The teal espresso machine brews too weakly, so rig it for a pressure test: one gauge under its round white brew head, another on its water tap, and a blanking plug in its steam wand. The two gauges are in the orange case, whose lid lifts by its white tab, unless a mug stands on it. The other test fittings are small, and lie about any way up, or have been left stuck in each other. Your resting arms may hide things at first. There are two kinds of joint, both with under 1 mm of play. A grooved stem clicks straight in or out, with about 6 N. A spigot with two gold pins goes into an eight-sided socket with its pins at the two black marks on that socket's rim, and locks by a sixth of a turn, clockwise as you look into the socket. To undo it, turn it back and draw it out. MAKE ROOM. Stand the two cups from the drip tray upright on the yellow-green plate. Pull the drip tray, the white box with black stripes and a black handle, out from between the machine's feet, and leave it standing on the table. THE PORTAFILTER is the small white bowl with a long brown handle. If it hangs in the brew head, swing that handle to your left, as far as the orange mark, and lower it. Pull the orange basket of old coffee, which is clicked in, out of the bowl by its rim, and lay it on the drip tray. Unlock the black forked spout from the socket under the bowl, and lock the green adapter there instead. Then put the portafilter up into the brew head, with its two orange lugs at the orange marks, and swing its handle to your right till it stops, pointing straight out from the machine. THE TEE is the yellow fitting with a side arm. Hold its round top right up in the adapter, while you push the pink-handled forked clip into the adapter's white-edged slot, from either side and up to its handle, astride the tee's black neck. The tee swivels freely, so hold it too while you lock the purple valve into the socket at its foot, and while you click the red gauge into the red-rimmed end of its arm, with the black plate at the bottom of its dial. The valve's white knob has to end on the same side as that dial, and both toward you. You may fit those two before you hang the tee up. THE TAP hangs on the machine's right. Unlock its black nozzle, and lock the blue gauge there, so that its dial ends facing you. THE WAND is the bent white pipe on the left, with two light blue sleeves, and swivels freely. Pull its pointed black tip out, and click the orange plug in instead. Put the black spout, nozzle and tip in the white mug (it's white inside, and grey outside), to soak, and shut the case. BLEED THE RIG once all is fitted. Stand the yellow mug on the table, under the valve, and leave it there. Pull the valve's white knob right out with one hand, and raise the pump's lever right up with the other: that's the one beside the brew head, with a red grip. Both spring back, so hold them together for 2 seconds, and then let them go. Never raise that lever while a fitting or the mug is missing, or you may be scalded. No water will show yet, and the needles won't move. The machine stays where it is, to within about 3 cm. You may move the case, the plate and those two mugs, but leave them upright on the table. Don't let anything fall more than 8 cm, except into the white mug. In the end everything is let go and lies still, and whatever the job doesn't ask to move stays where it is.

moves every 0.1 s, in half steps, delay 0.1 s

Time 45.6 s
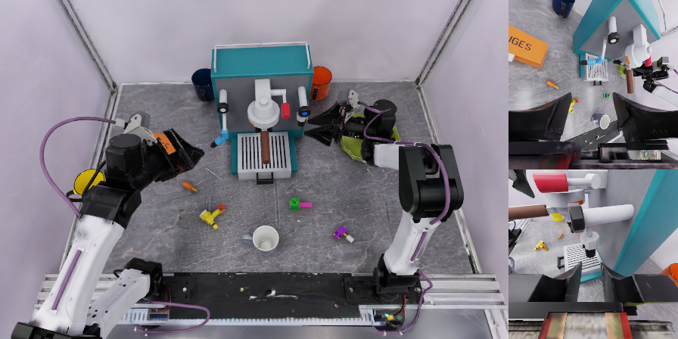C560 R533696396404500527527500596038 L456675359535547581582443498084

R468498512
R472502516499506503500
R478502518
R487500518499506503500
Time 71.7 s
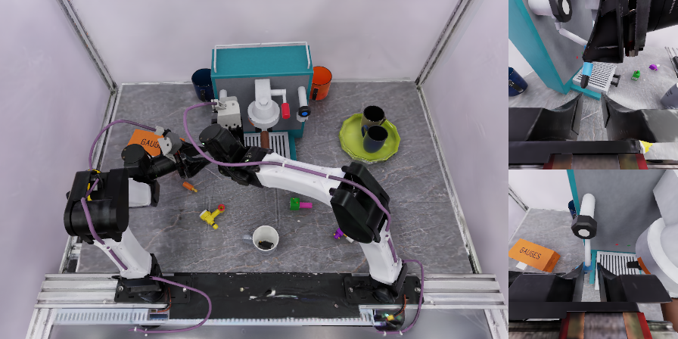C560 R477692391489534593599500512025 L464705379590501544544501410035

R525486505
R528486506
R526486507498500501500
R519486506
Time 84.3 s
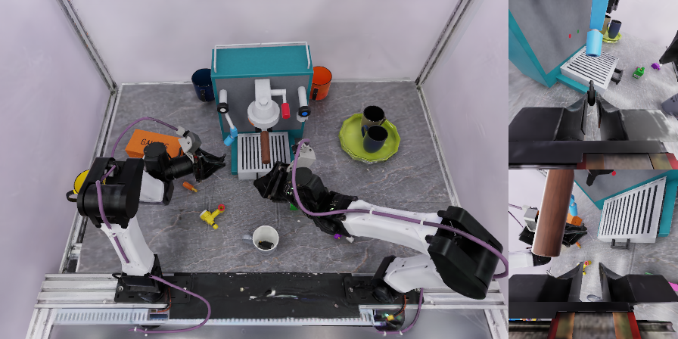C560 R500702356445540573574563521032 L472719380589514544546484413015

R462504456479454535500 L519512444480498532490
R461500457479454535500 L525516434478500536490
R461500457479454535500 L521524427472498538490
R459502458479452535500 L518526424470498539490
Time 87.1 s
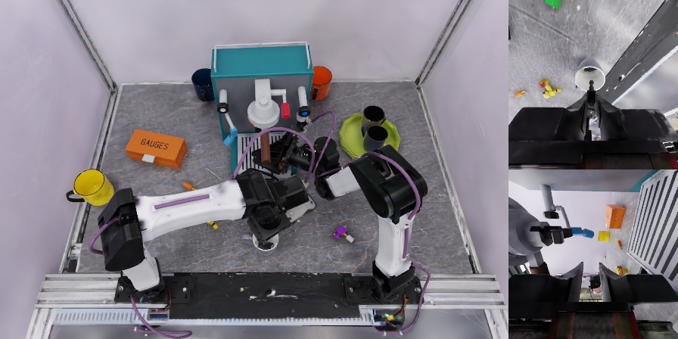C560 R496701377408501539501600501032 L502708318517598507548498412015

R486514453498466501500 L509500500
R487514455498468501500 L509502500
R488510459498472501500 L504504500
R490504462500476500500
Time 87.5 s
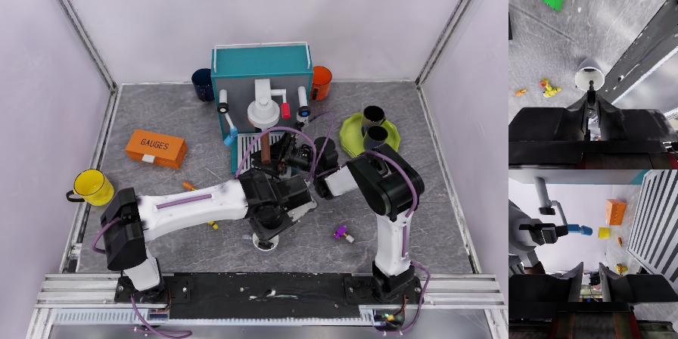C560 R495702376406501535501600500032 L503708318516598507549499413015

R494500470500480500500
R497498477500486500500
R498498483500490500500
R499502489
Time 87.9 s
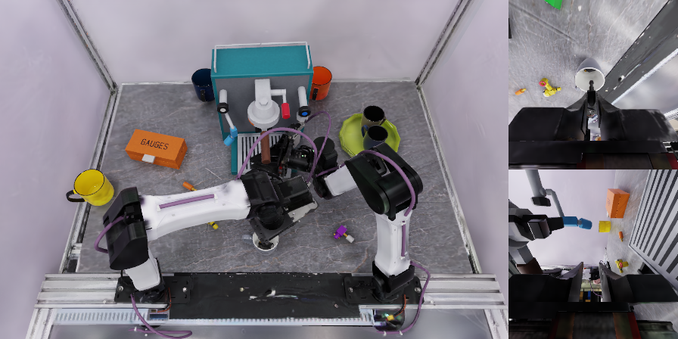C560 R494703373404500527500600500032 L503708318515599508550499413015

R500502496
hold
hold
hold
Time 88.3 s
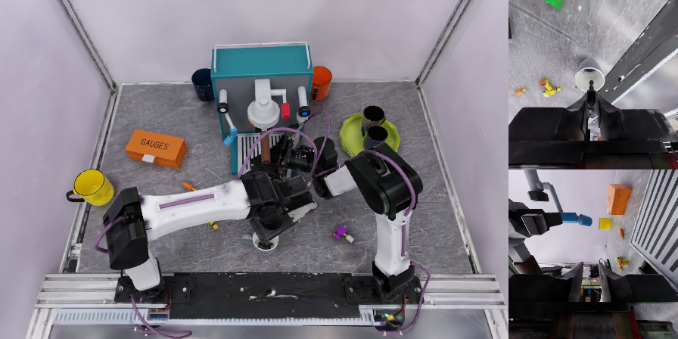C560 R494703371403500524500600500032 L503708318515599508550499413015

hold
L500512500
L499524503
L499532503
L496532502
L493534499
L494534501
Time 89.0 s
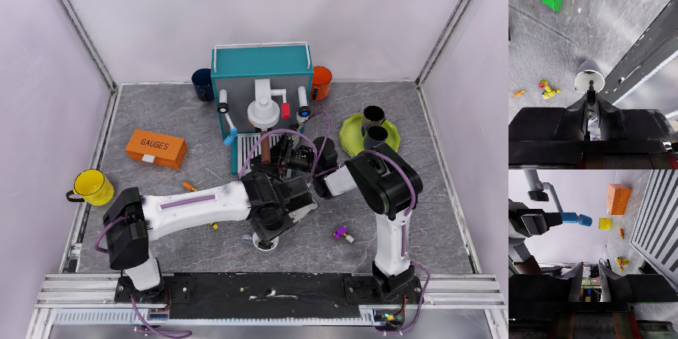C560 R494703371403500524500600500032 L504709318516598508550499413015

L494536501
L493538499
L493538499
L493536499
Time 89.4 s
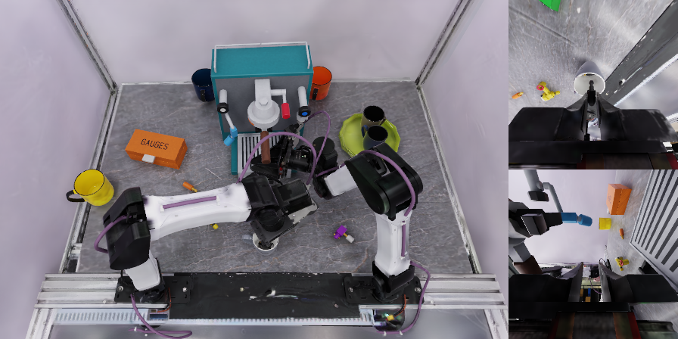C560 R494703371403500524500600500032 L504712318516598508550499413015

L493530499
L494524501
L493522499
L490522498
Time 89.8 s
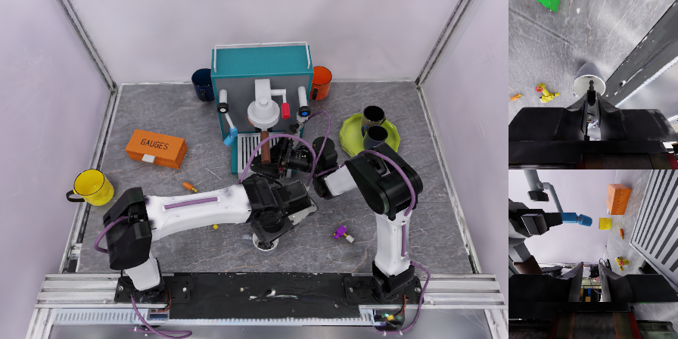C560 R494703371403500524500600500032 L504714318517598508550499413015

L490522498
L490518498
L496512500
L499504503
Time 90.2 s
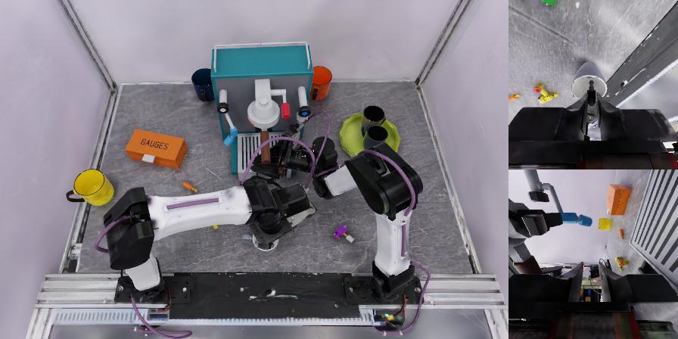C560 R494703371403500525500600500032 L503716318515599508550499413015

hold
hold
hold
hold
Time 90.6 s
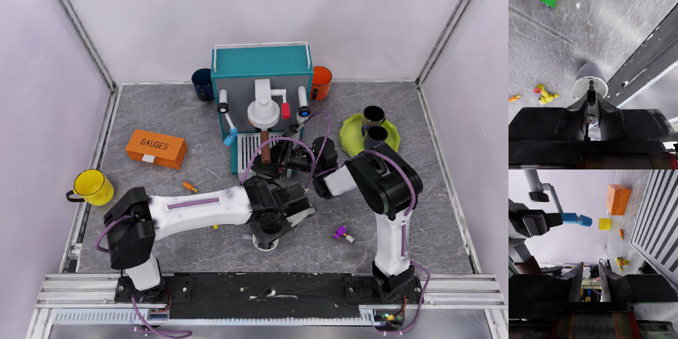C560 R494703371403500525500600500032 L503716318515599508549499413015

L499500498500500500514
L499500498500500500514
L499500498500500500513
hold
hold
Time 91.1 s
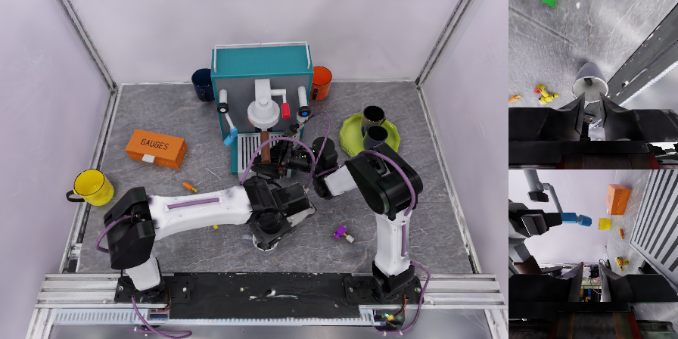C560 R494703371403500525500600500032 L503716318515599508549499413028

hold
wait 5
L494476496499502503500
L487452496498504505500
L474442506500514504500
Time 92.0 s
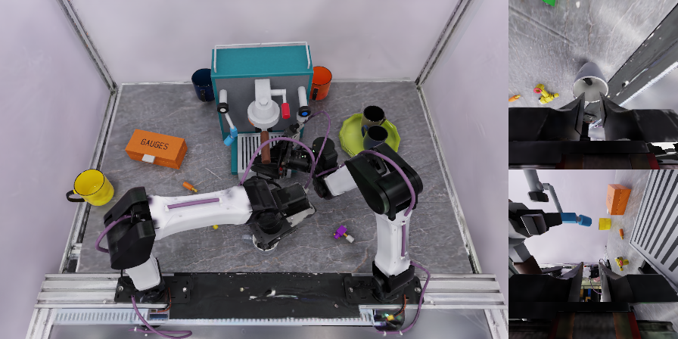C560 R494703371403500525500600500032 L503716318515599508549499413028

L470434520502524499500
L441454538504534498500
L420468554504542498500
L403486560504550500500
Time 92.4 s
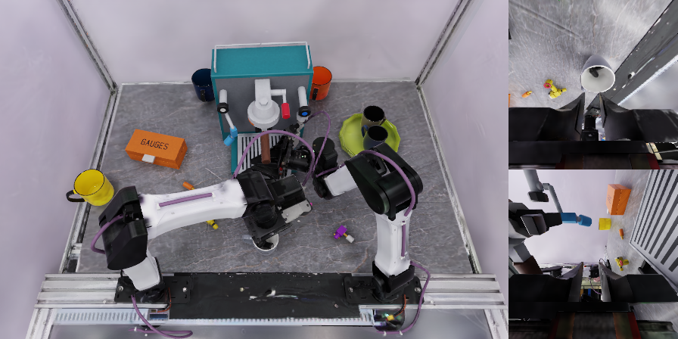C560 R494703371403500525500600500032 L497711322513599507541501409028

L394504557503556505500
L395514564502564508516
L398516573504570507516
L398518587504578507512
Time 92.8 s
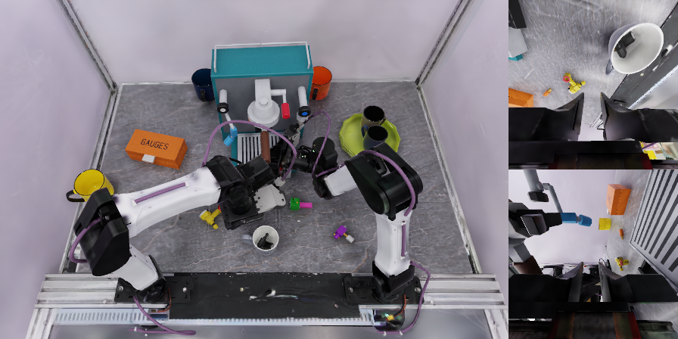C560 R494703371403500525500600500032 L482712330511599506525503403032

L401520597506584508500
L407524605506590508500
L411528609504592509500
L413534608502590513500
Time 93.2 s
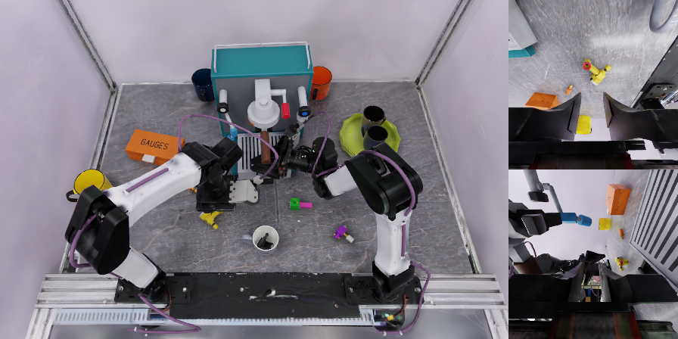C560 R494703371403500525500600500032 L463717347506600504491505401044

L411540609501588515500
L419534597500576513500
L425522587501564511500
L444510566502544508500
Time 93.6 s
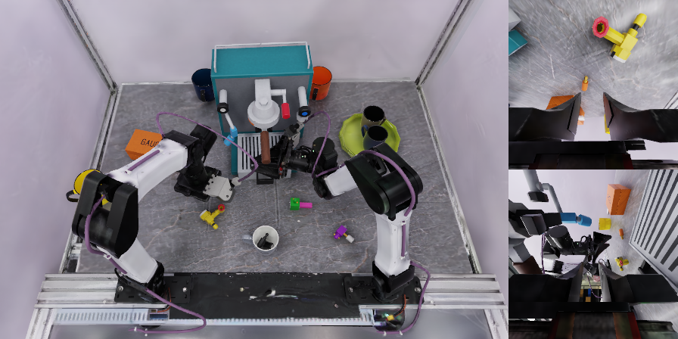C560 R494703371403500525500600500032 L448724361501600501459501409044

L460500554503528505500
L480492537504518503500
L493490526504512500500
L500488518503508501500
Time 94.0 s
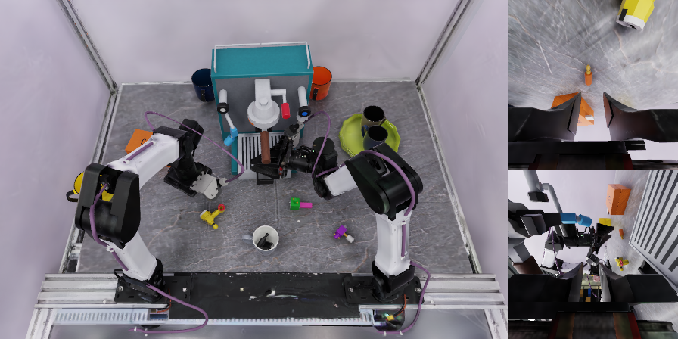C560 R494703371403500525500600500032 L441726367499600501447500415044

L500488513
L499488512
L499488512
L498490510
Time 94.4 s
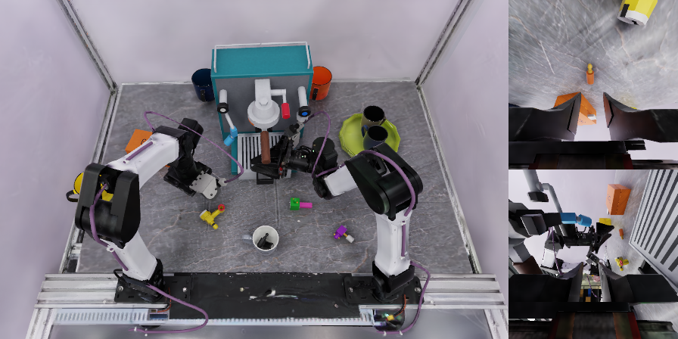C560 R494703371403500525500600500032 L441726368499600502445501416044

L496496502
L496500496
L496502493
L497500495
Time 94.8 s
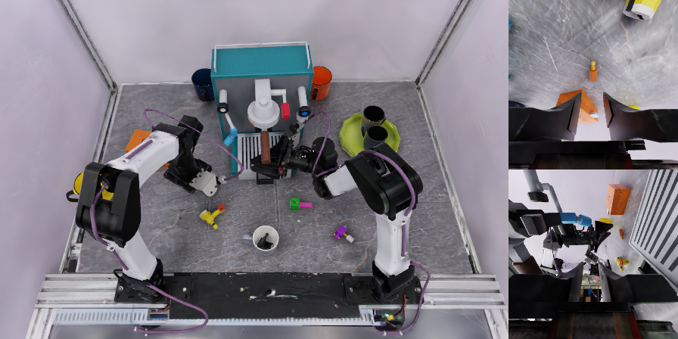C560 R494703371403500525500600500032 L441725370499600503445502417044

hold
hold
hold
hold
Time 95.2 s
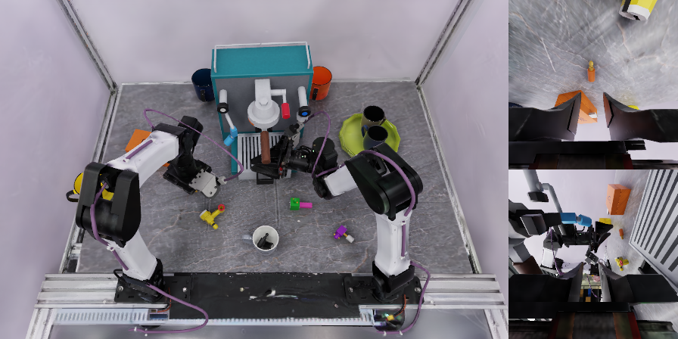C560 R494703371403500525500600500032 L441725369498600502445500417044

L504514507504500498487
L506528513505500497487
L505540511504500496490
L503552505
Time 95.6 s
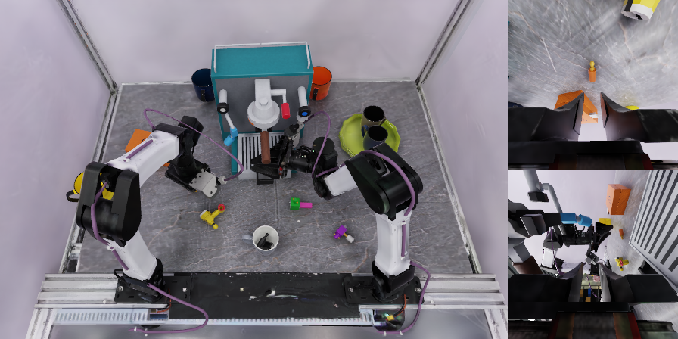C560 R494703371403500525500600500032 L441726370499600503445502417032

L500556496
L501554493
L504548489497502499500
L503546487
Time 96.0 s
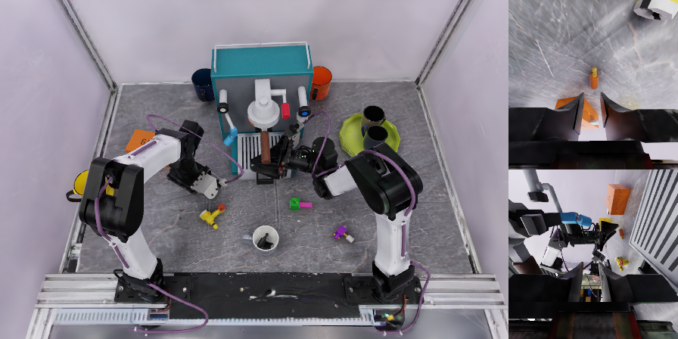C560 R494703371403500525500600500032 L441731371499600503445502416031

L503536487
L503526487
L504518489
L504516489
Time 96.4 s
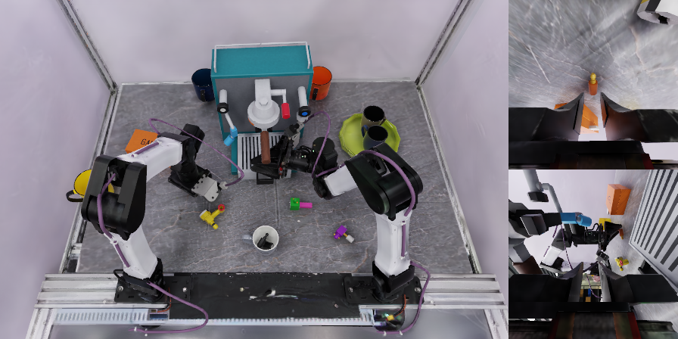C560 R494703371403500525500600500032 L441735371499600503445502416031

L503516487
L502516486
L503512487
L504506494
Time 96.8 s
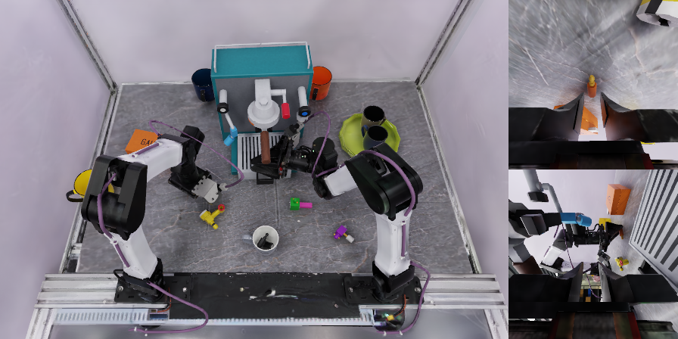C560 R494703371403500525500600500032 L441736370499600502445501416031

L504502500
hold
hold
hold
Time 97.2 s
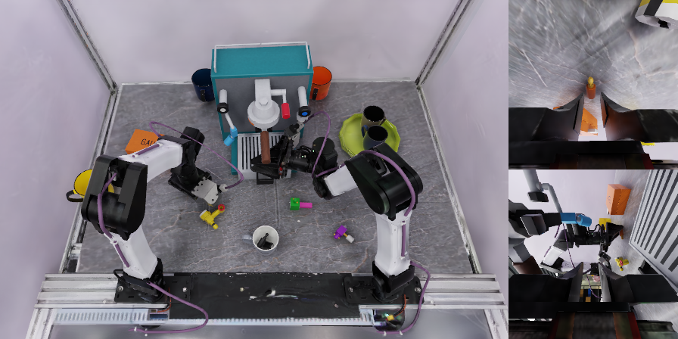C560 R494703371403500525500600500032 L441737370499600503445501417031

L502500499497500499469
L501500497497500499469
L499500498497500499481
L500500500497500499486
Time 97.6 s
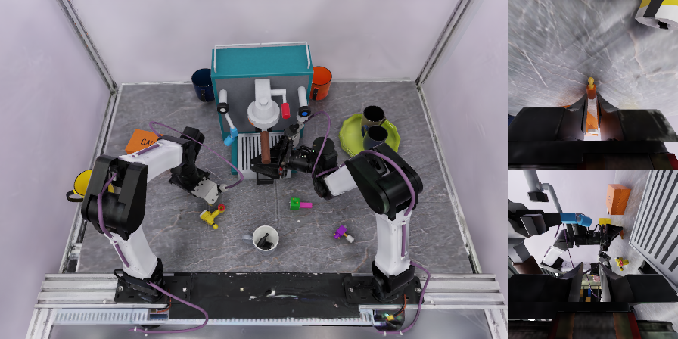C560 R494703371403500525500600500032 L441737370499600502445502417015

L502500499497500499486
L502500499497500499486
hold
hold
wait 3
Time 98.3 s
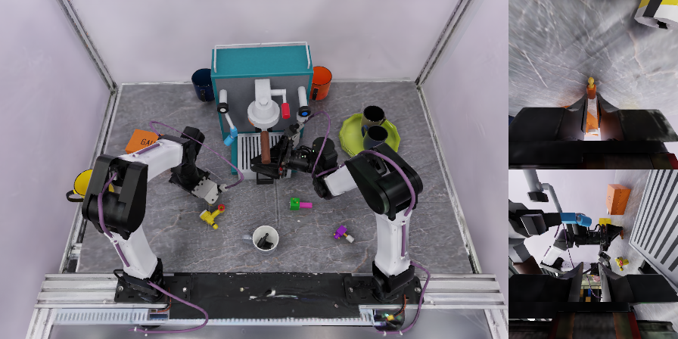C560 R494703371403500525500600500032 L441737370499600502445501417015

hold
hold
L501478493497498499490
L500456487496496500490
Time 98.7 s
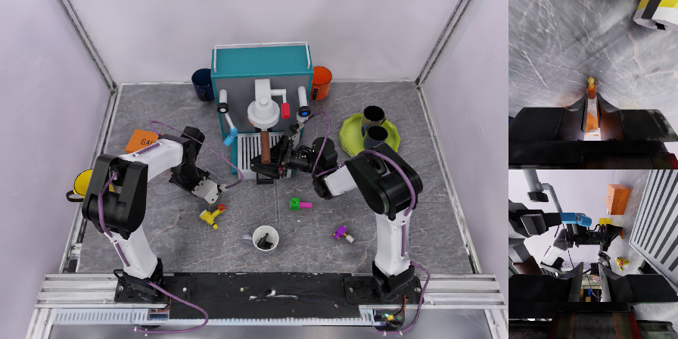C560 R494703371403500525500600500032 L441737369500600501445501417015

L514440502505480488490
L525426523519466479490
L545422545532440462490
L561418559544420449490
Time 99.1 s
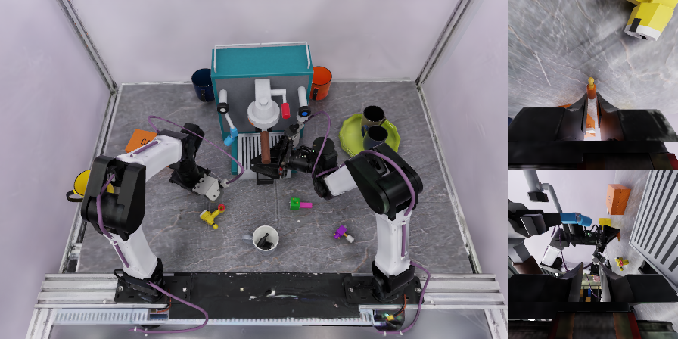C560 R494703371403500525500600500032 L443733368503600497448499414015

L567420567550408439490
L570422572553402436490
L566432561548406436490
L562436556545408437490
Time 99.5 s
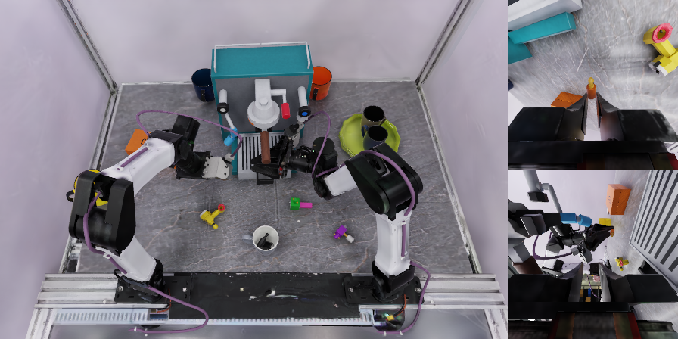C560 R494703371403500525500600500032 L451725373523596518484522404015

L560438553544418440490
L555436551544424445490
L545438549541432453490
L537438546539438458490
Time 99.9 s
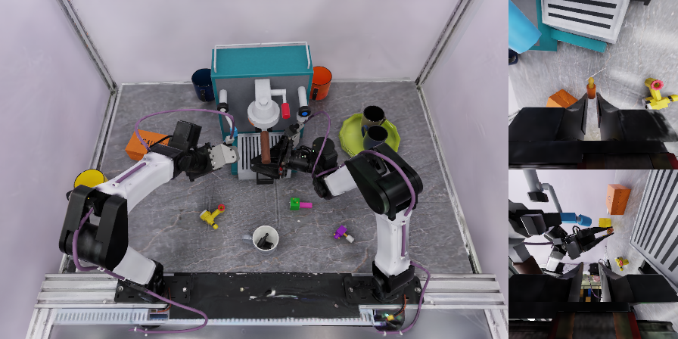C560 R494703371403500525500600500032 L459721375534585540527532409015

L527444545537448466490
L519448538533456472490
L514448538532462475490
L512446537531464478490
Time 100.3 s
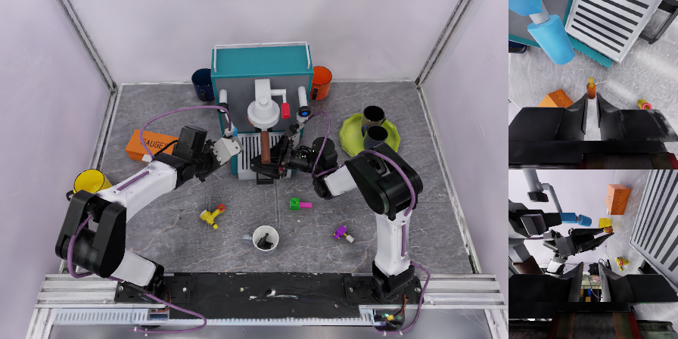C560 R494703371403500525500600500032 L464719377535577554550533420015

L513446536531466478490
L513446534531466478490
L513450530530470480490
L511452526529474481490
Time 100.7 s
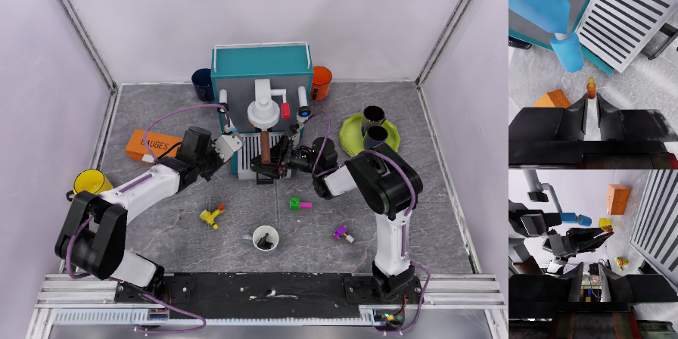C560 R494703371403500525500600500032 L467718379534572561561532428015

L506452526527478487490
L502452526525482487490
L499452525524486490490
L498454523524488490490
